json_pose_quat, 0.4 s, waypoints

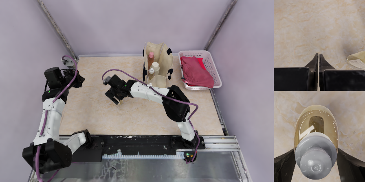R 284 126 101, 37 46 -81, 81 -59 3, 76. L 336 327 243, 87 -18 -46, -19 -98 2, 0. Camera -111 -22 854, 50 3 -86, 0 -100 -3
{"right": {"position": [0.284, 0.126, 0.101], "rotation": [0.128, -0.845, -0.436, -0.284], "gripper": 0.076}, "left": {"position": [0.336, 0.327, 0.243], "rotation": [0.058, 0.851, -0.079, 0.516], "gripper": 0.000}}

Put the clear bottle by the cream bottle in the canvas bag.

{"right": {"position": [0.293, 0.139, 0.116], "rotation": [0.121, -0.860, -0.428, -0.249], "gripper": 0.075}, "left": {"position": [0.337, 0.327, 0.250], "rotation": [0.058, 0.844, -0.087, 0.525]}}
